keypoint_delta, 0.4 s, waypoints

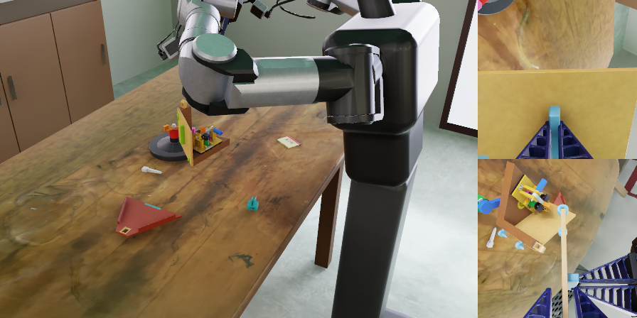R -46 422 1373, -17 68 -71, 20 -68 -70, 19. L -104 448 1302, -18 70 69, -53 -66 53, 8. Camera 788, 0 51 86, 100 0 0

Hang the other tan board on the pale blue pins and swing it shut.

R500500500502498497500504504 L498492509503501500496491510
